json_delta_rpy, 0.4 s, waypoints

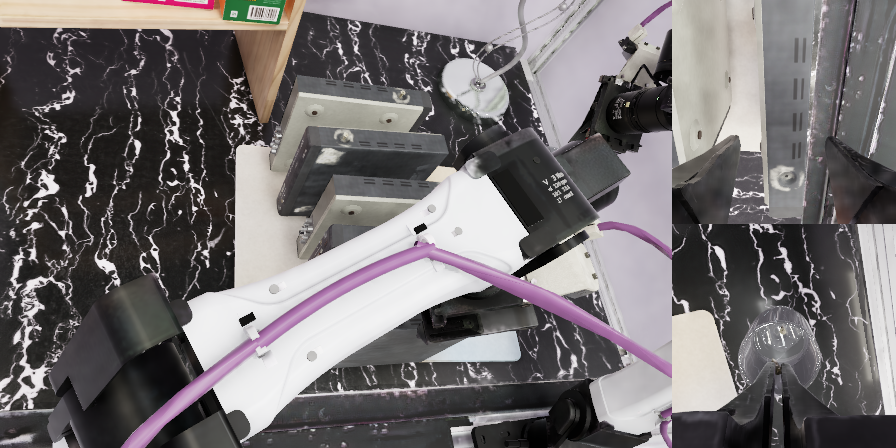R 418 -431 157, 54 -16 -83, -29 -96 0, 5. L 150 -68 220, 0 -37 -93, -100 1 0, 56. Camera 5 202 697, 42 -33 -85, -14 -94 29

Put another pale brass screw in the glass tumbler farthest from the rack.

{"right": {"position": {"x": 4.4, "y": -1.9, "z": -14.6}, "rotation": {"roll": -0.4, "pitch": -0.5, "yaw": -0.2}, "grip": 0.00}, "left": {"position": {"x": 1.1, "y": -1.4, "z": -10.0}, "rotation": {"roll": 1.2, "pitch": -0.5, "yaw": 0.0}}}
